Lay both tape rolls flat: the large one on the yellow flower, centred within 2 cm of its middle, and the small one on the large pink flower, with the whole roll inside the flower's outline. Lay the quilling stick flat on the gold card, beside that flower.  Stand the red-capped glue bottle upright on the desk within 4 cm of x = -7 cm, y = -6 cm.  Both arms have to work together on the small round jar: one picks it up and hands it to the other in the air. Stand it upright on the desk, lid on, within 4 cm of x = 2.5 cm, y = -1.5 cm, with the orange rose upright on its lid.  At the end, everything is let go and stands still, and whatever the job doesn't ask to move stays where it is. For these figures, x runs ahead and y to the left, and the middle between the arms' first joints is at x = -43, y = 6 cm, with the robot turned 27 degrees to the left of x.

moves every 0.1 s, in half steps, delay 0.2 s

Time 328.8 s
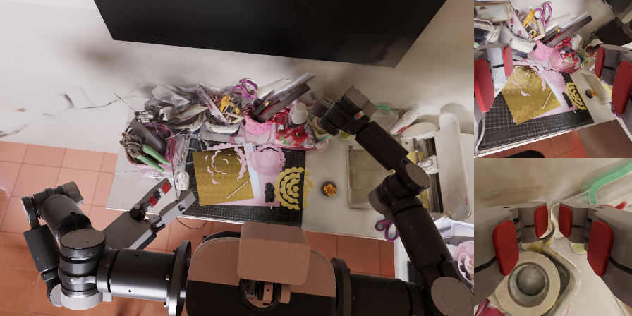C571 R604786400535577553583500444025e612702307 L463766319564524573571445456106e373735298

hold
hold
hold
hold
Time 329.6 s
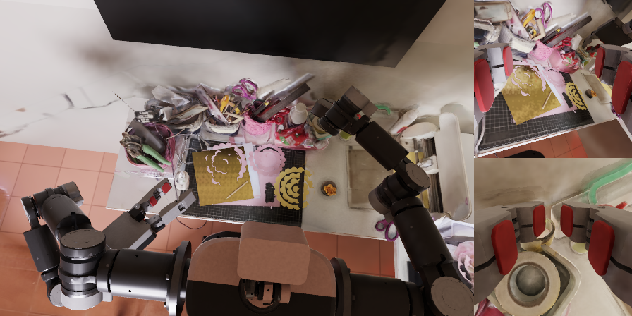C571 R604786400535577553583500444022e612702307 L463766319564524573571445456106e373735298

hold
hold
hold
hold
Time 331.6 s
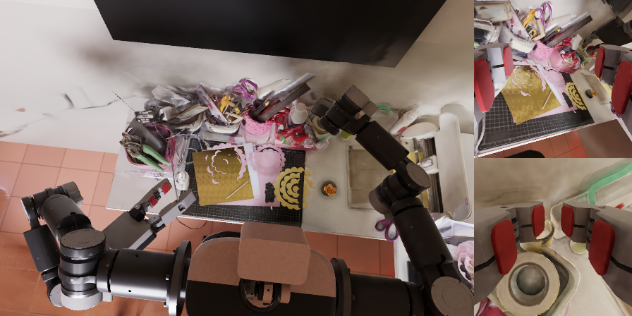C571 R604784399535577552583500444022e613701307 L463766319564524573571445456106e373735298

R499476490500494500511
R498480492
R499484487497492501518
R496484481497488501510
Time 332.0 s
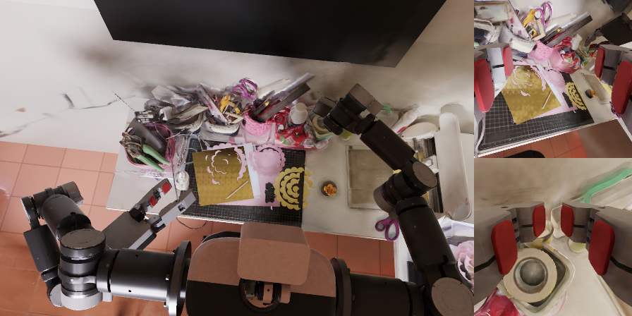C571 R603779398534578553584501446033e616700307 L463766319564524573571445456106e373735298

R498482477500488500500e540516500
R498482477500488500500e536520499
R497490486499492502500
R500492486497490501521
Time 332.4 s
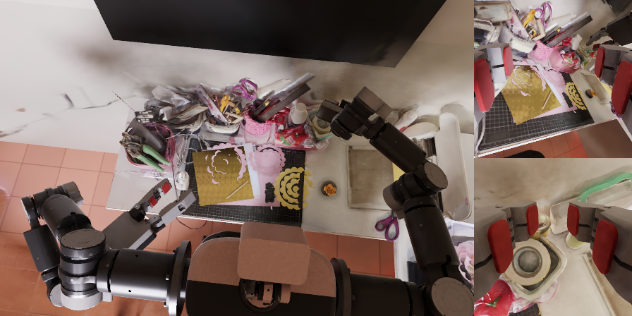C571 R602775393528578555589500454036e623700307 L463766319564524573571445456106e373735298

R502490478497488501516
R504488474499486502505
R504488474500486500500e539520494
R506492480498490499500e527522495
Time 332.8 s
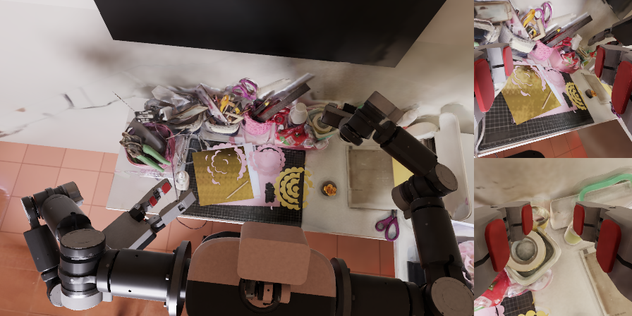C571 R602773389523579556592501462056e630702306 L463766319564524573571445456106e373735298

R507498481497486501522
R513498480499482502516
R519500477499482502506
R517500480498486499500
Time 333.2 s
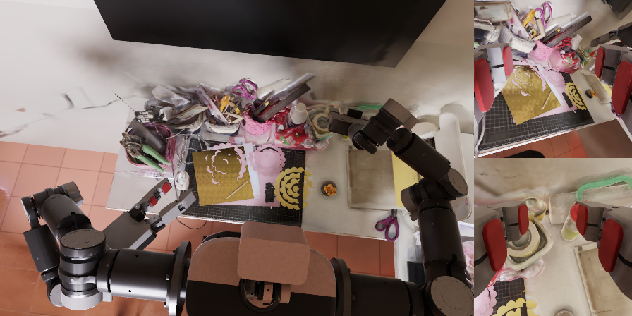C571 R604772384517580557596500472074e638705304 L463766319564524573571445456106e373735298

R518502483498486499519e537528483
R520504484499484502518e543534480
R523508482499484502506
R524508480498484499500
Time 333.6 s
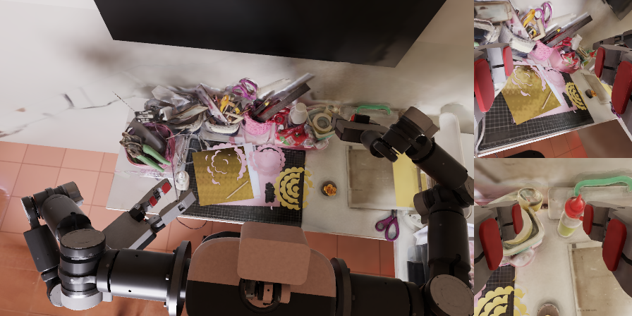C571 R607773380510581558599500484091e648708300 L463766319564524573571445456106e373735298

R517506487498492499500
R517508492499490502516
R519510493499484502518
R527512491498484499506
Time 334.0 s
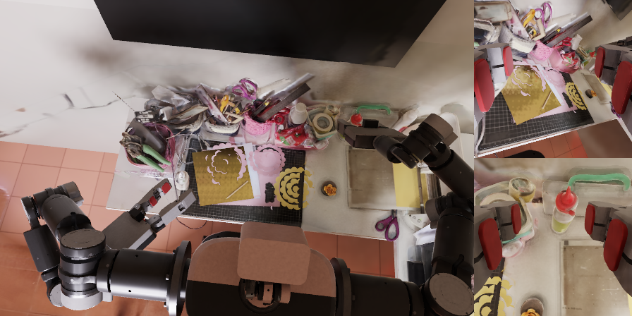C571 R610774377503581558600500495101e657711294 L463766319564524573571445456106e373735298

R519510493498486499500
R518510497500490500500
R516512501500492500500
R514512500500494500500e514516485
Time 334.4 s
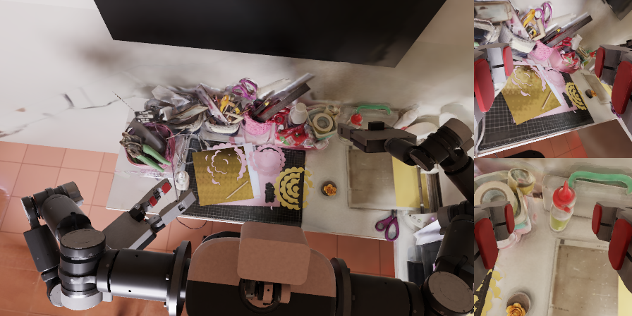C571 R614776376497582558600499505106e664713289 L463766319564524573571445456106e373735298

R512512500499494502500
R511510502499494502500
R511508502500494500500
R509508501
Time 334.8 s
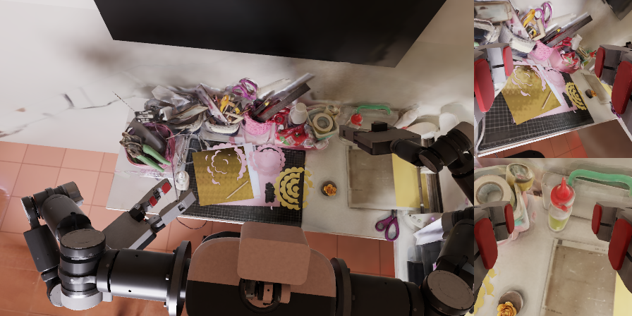C571 R616778376494582557599500511106e667715285 L463766319564524573571445456106e373735298

R507506500
R506504502500496500500
R505506503
R507506504498498499500
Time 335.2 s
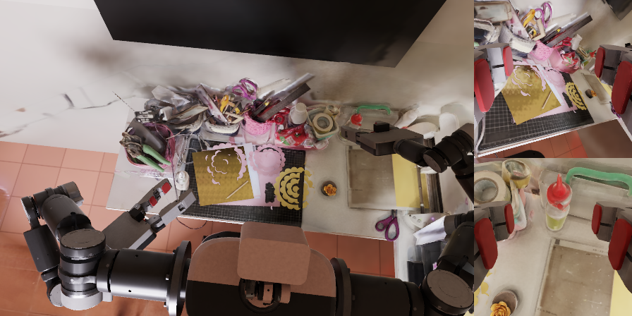C571 R617779377492582557599500514106e669716283 L463766319564524573571445456106e373735298

R503506502
R503504502500498500500
R503504502
R503504502500498500500
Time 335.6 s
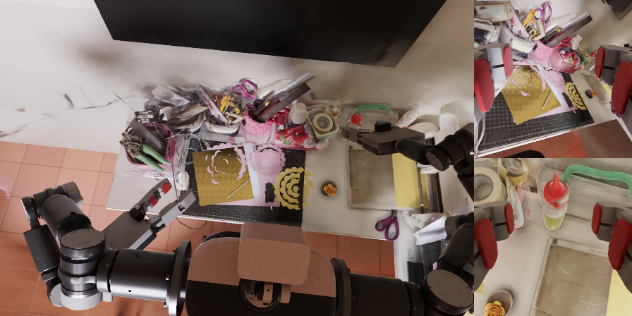C571 R618780377491582557599500516106e669716283 L463766319564524573571445456106e373735298

R502504504
R503504502500498500500
R503502502
R503504502500498500500
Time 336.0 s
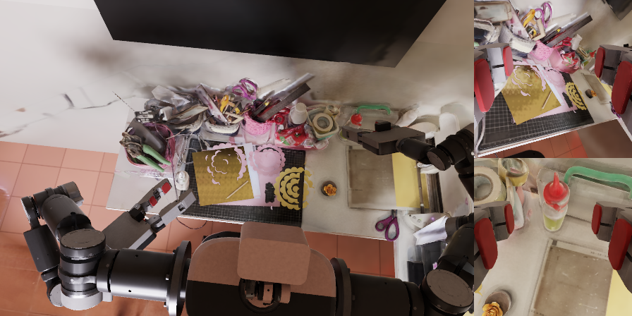C571 R619781378491582557599500517106e670717282 L463766319564524573571445456106e373735298

R503504502
R503504502500498500500
R503504502
R503504502500498500500
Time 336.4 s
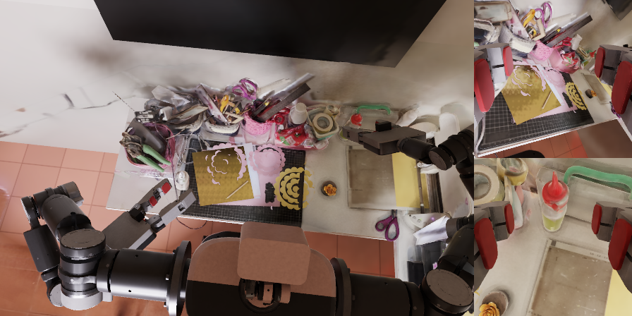C571 R619782378490582557598500518106e670717281 L463766319564524573571445456106e373735298

R503502502
hold
hold
hold
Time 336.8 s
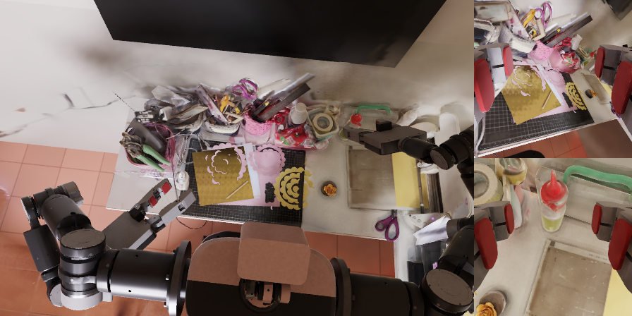C571 R620782379489582556598500519106e671718281 L463766319564524573571445456106e373735298

hold
R499510502502498501481
R498520506502500501481
R500526507502502501484
R496524510503500499481
R498524511
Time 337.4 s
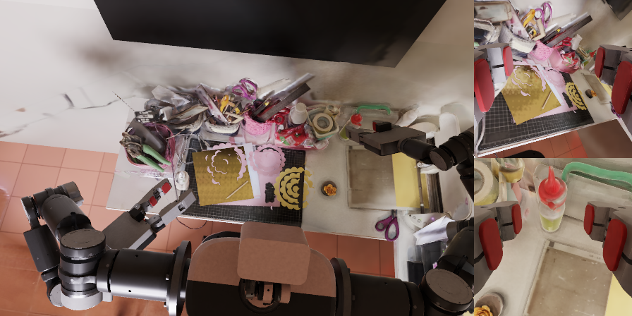C571 R620786380489581557598500519066e671719280 L463766319564524573571445456106e373735298

R497522512502502501507
R497520512
R497522512502500501500
R496520514
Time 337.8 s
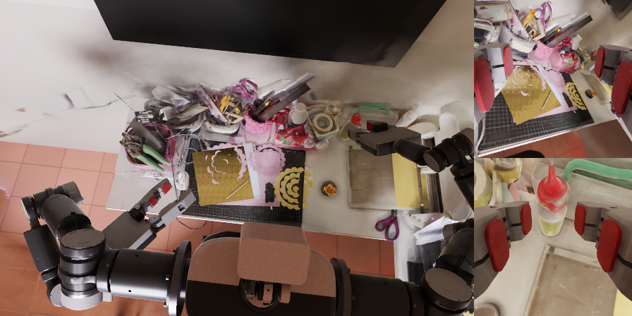C571 R619790383489580559598500518065e670722280 L463766319564524573571445456106e373735298

R496520514503502499500
R495520516
R496520514
R497510508
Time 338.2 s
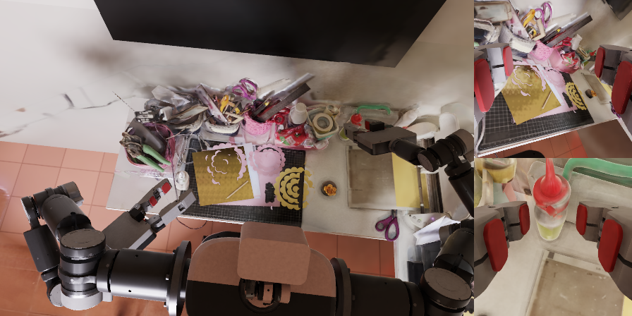C571 R619794386490579561598499518065e669725281 L463766319564524573571445456106e373735298

R497510508502500501505
R497512512
R499514509
R498508506500500500494
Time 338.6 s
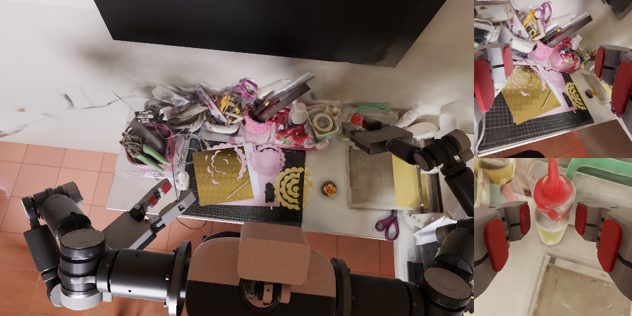C571 R618797388489579561598500518061e668726281 L463766319564524573571445456106e373735298

R498504503500500500488
R499504502500500500487
R499502502500500500491
R499502502500500500505
